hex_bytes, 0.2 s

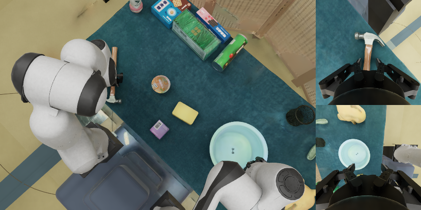R 288 921 -65, -2 100 -1, -71 -2 -71, 85. L -231 1220 344, 1 98 -19, -100 -1 -7, 48. Camera 1238, 0 98 19, 100 0 0

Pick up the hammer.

8008008008008008000048377F08057FC7BA8546EF
